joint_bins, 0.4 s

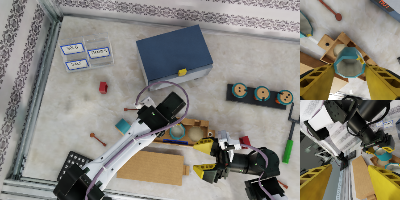R joints 22 73 26 38 -68 33, 213 -56 212, 2 100 -7, 76 -6 -65, 77. L joints -38 109 87 -58 1 -81, 315 61 95, 13 -11 -99, 69 -71 17, 58. Camera 188 83 946, 24 3 -97, 13 -99 0

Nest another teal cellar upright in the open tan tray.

128 128 128 128 128 128 213 128 128 128 128 128 127 46
